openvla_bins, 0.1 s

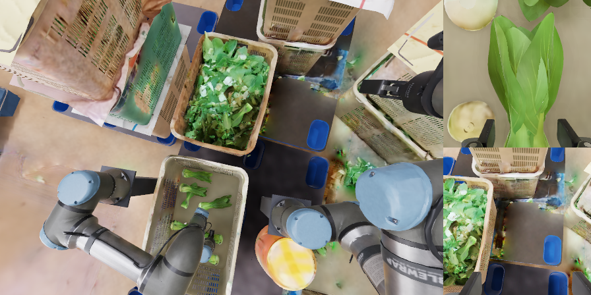R 378 -135 467, 11 -31 94, 99 16 -7, 88. L -67 586 1279, 5 17 98, 21 -96 16, 64. Camera 1533, -6 -18 -98

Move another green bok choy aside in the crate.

128 128 128 128 128 128 255 128 128 130 128 128 128 187
